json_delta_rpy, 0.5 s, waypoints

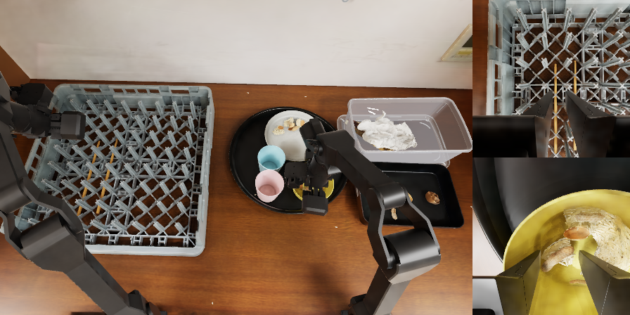R 335 -168 24, -7 -1 -100, 98 -17 -7, 41. L 434 477 200, 38 0 -92, -3 -100 -1, 13. Camera 56 40 805, 44 0 -90, 0 -100 -1

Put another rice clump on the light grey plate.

{"right": {"position": {"x": -0.6, "y": 0.0, "z": 0.1}, "grip": 0.27}, "left": {"position": {"x": 0.0, "y": 0.1, "z": 0.1}, "rotation": {"roll": 0.0, "pitch": 0.1, "yaw": 0.0}}}
